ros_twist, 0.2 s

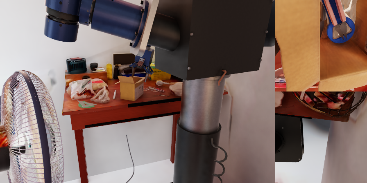R 333 -426 259, 2 1 -100, 0 -100 -1, 75. L 400 42 114, 30 7 -95, 70 66 27, 71. Camera -552 466 405, 86 -38 -33, -40 -92 0

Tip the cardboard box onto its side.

right_twist: {linear: {x: 0.000, y: 0.000, z: 0.000}, angular: {x: 0.00, y: 0.00, z: 0.00}}
right_gripper: {position: 0.075}
left_twist: {linear: {x: 0.010, y: 0.017, z: 0.067}, angular: {x: -0.16, y: 0.30, z: 0.04}}
left_gripper: {position: 0.062}
